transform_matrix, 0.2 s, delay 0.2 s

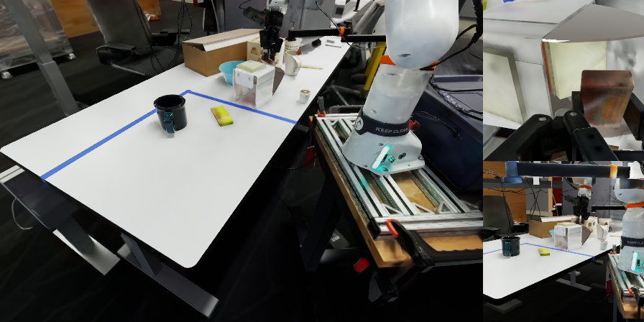R 460 240 144, -47 12 -88, 61 -67 -42, 38. Camera -529 407 466, 75 -5 -66, -5 -100 1
matrix: 0.642 0.608 -0.467 0.460 0.728 -0.675 0.123 0.240 -0.240 -0.419 -0.876 0.144; gripper: 0.038

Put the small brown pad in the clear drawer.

matrix: 0.642 0.618 -0.454 0.457 0.731 -0.672 0.118 0.244 -0.232 -0.408 -0.883 0.109; gripper: 0.000
